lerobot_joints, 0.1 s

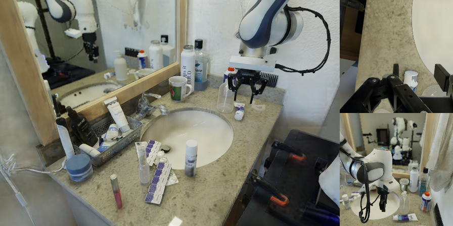R joints -18 -3 -6 -155 2 151 47, 366 -162 131, -1 5 -100, 96 26 0, 55. Camera 127 571 511, 54 -66 -52, -78 -63 -1
{"j1.pos": -18.3, "j2.pos": -2.8, "j3.pos": -6.4, "j4.pos": -154.9, "j5.pos": 2.3, "j6.pos": 151.1, "j7.pos": 46.6, "grip.pos": 62}

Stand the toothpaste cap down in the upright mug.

{"j1.pos": -18.4, "j2.pos": -2.3, "j3.pos": -6.5, "j4.pos": -154.8, "j5.pos": 2.5, "j6.pos": 151.5, "j7.pos": 46.5, "grip.pos": 63}
